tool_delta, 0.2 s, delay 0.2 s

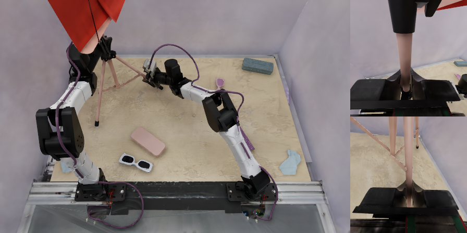R -148 859 691, -91 23 34, 29 -24 93, 11. L -274 624 712, 27 -11 96, 96 -3 -27, 17. Camera 944, 0 87 49, 100 0 0

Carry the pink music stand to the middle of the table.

R532509493499502497489 L532502499500504500483
